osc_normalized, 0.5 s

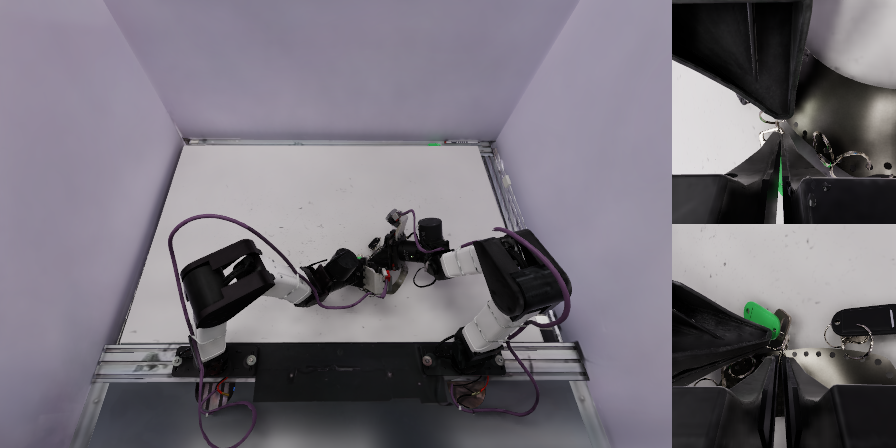R 270 -102 27, 31 84 -44, 69 -52 -50, 2. L 261 -71 25, 48 -70 -52, -77 -6 -63, 3. Camera -110 11 854, 52 -1 -86, -1 -100 0

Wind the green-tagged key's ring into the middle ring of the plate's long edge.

[0.005, -0.005, -0.004, -0.005, -0.002, -0.010, 1.00, -0.001, -0.002, 0.005, 0.000, 0.000, 0.000, 1.00]
